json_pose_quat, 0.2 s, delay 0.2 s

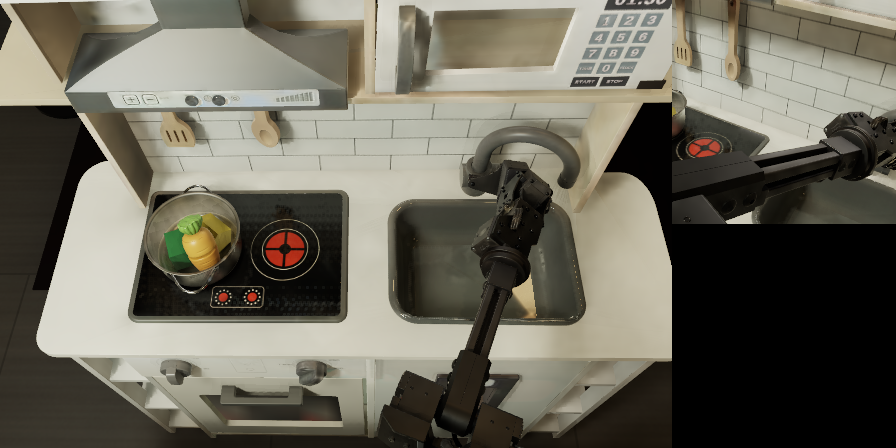R 444 -186 53, 76 -14 -63, 20 98 2, 0. Camera -5 16 727, 50 2 -86, -4 -100 -5
{"arm": {"position": [0.444, -0.186, 0.053], "rotation": [0.430, 0.097, 0.897, -0.033], "gripper": 0.000}}

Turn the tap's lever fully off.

{"arm": {"position": [0.451, -0.184, 0.050], "rotation": [0.416, 0.087, 0.904, -0.037]}}
